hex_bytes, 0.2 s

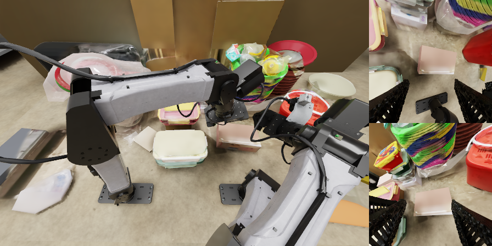R 283 340 277, -2 55 84, 92 34 -20, 87. L 153 364 303, 34 88 33, 94 -35 -2, 85. Camera 553, -1 78 62, 100 1 0

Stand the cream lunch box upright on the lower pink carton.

7736CE7E68487BC78E0FA7C96B076C8238337C316B
